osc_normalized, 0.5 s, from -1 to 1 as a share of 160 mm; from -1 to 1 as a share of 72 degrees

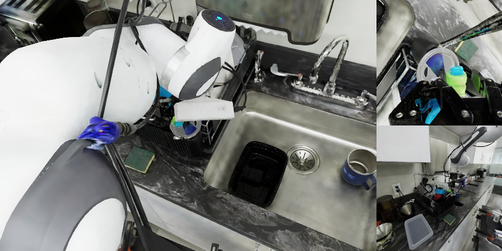R 467 33 344, -11 36 -92, -44 82 38, 50. Camera 50 -221 1046, 48 26 -83, 27 -95 -14

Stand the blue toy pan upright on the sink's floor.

[0.002, 0.001, 0.000, 0.002, 0.001, 0.006, 1.00]
